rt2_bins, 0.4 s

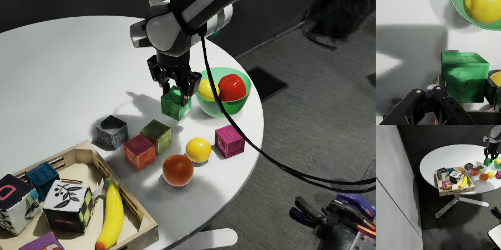R 647 -173 111, -1 -3 -100, -100 1 1, 50. Camera 121 525 824, 42 -60 -68, -82 -57 0

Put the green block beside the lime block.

0 128 128 129 128 128 128 223
